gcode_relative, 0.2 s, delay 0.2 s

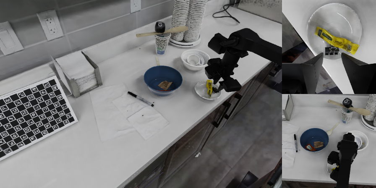R 437 -64 43, 2 -1 -100, 88 -47 2, 39. Camera 210 570 605, 53 -43 -74, -62 -78 1

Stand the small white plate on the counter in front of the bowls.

G91 G1 X-0.5 Y-0.2 Z-2.8 A0.5 B0.3 C-0.7 S39.2
